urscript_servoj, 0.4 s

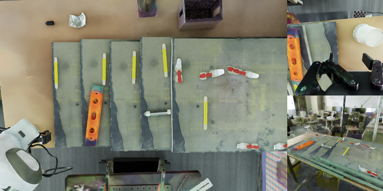R joints 25 14 18 -123 -8 136 50, 418 376 138, 0 -2 -100, 5 100 -2, 73. Camera 614 9 1046, -6 -1 -100, 2 -100 1
servoj([0.4309, 0.2432, 0.3106, -2.1545, -0.1384, 2.3809, 0.8762])
rq_move(42)

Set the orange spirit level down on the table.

servoj([0.3551, 0.1851, 0.2802, -2.2688, -0.0929, 2.4576, 0.7554])
rq_move(59)
